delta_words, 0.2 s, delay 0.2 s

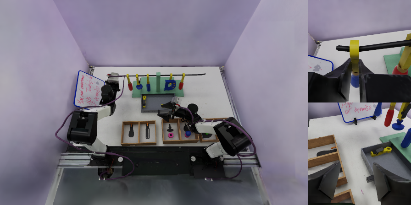R 35 796 426, -94 1 33, 33 2 94, 62. L -268 757 638, 2 1 100, 98 17 -2, 12. Camera 950, -1 86 52, 100 1 0

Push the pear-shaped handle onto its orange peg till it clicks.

R right 0 open 1 L left 34 up 14 near 5 tipaway 1 ccw 2 tipleft 3 close 8
